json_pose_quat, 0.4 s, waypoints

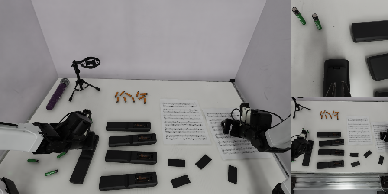R 378 -401 32, 81 5 -58, 5 99 16, 94. L 270 232 60, 64 -10 -76, -11 -99 4, 11. Camera -176 7 670, 76 0 -65, 1 -100 2
{"right": {"position": [0.378, -0.401, 0.032], "rotation": [0.455, 0.059, 0.887, 0.058], "gripper": 0.094}, "left": {"position": [0.270, 0.232, 0.060], "rotation": [0.038, 0.937, -0.043, 0.345], "gripper": 0.011}}

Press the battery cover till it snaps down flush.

{"right": {"rotation": [0.455, 0.059, 0.886, 0.058]}, "left": {"position": [0.265, 0.237, 0.038], "rotation": [0.015, 0.947, -0.051, 0.317], "gripper": 0.010}}
